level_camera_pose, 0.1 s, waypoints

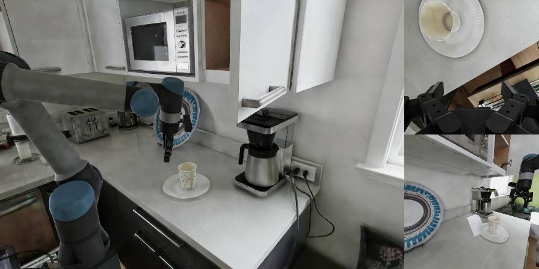R -153 394 843, -19 97 15, 16 18 -97, 85. Camera 636, -1 35 94, 100 3 0
R462599461481597515516518403085

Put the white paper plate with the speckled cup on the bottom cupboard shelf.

R468615461469589535514540410085
